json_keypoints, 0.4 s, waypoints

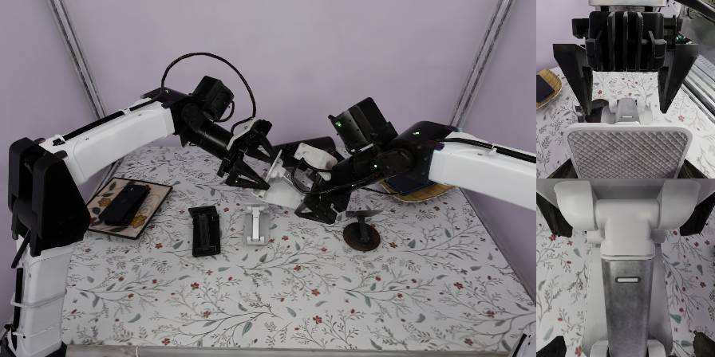R 298 -62 228, 35 58 -73, 92 -35 16, 94. L 320 16 265, -27 -86 -44, -92 36 -15, 65. Camera -172 1 668, 76 3 -65, 3 -100 -1
{"right": {"points": [255.8, -131.9, 316.0, 245.5, -42.0, 218.9, 350.2, -82.0, 237.1]}, "left": {"points": [351.9, 119.0, 318.0, 280.9, 31.4, 259.0, 358.9, 0.5, 272.0]}}

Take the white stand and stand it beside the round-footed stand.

{"right": {"points": [260.7, -123.6, 308.1, 249.5, -33.1, 211.4, 354.9, -73.9, 228.6]}, "left": {"points": [351.8, 119.1, 316.5, 299.5, 24.1, 260.6, 339.6, 8.2, 267.0]}}
